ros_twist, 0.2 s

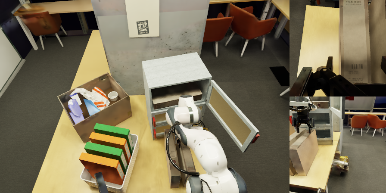R 596 71 259, -42 -6 -90, -16 99 1, 81. Camera 5 207 1389, 66 10 -74, 7 -99 -7

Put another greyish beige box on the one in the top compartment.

twist: {linear: {x: 0.002, y: 0.002, z: -0.040}, angular: {x: -0.02, y: 0.00, z: -0.03}}
gripper: {position: 0.081}
